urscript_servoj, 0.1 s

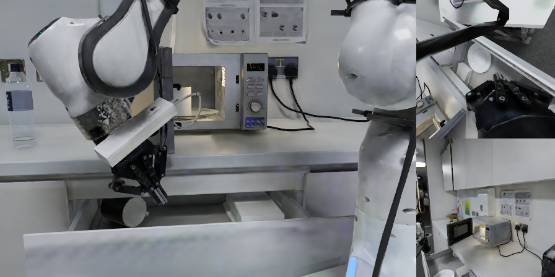R joints 24 7 25 -140 -31 120 59, 314 237 -23, 8 -52 -85, -19 83 -52, 0. Camera -352 425 214, 90 -39 -18, -40 -92 -1
servoj([0.4226, 0.1228, 0.4388, -2.4365, -0.5371, 2.1021, 1.0360])
rq_move(254)

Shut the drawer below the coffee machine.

servoj([0.4754, 0.0838, 0.4989, -2.4615, -0.5168, 2.0944, 0.9870])
rq_move(255)
